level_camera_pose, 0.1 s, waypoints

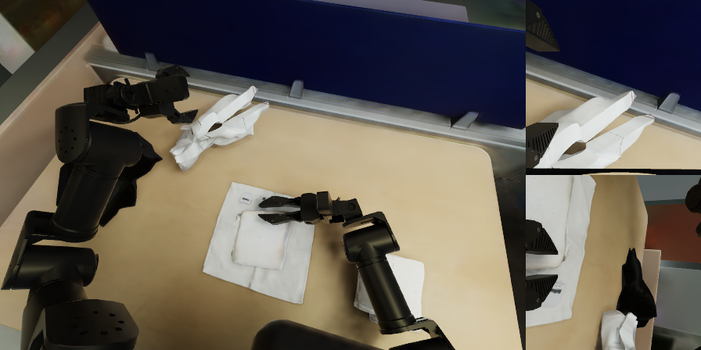R 2 728 244, -94 32 7, 5 -8 100, 25. L -201 512 509, 29 62 73, 15 72 -67, 86. Camera 767, 0 89 45, 100 0 0
R500682311406532507505492600025 L450628377529562573515572433086

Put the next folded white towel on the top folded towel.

R500681311405532507505492600026 L450628378529562573515572432086
